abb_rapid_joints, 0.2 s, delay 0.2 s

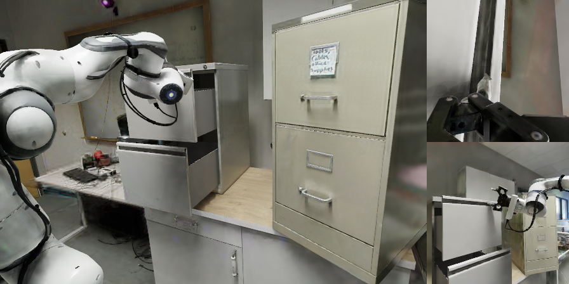R joints 6 -19 2 -109 119 138 -40, 601 178 679, 66 67 33, -43 -2 90, 89. Camera -171 -562 602, 80 54 -24, 55 -83 -6
MoveAbsJ [6.0,-18.6,1.7,-109.0,118.7,138.2,-39.6], vmax, fine, tool0;
g_MoveTo 88.6;

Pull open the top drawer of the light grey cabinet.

MoveAbsJ [6.5,-31.6,0.4,-120.8,117.2,135.1,-37.8], vmax, fine, tool0;
g_MoveTo 88.2;
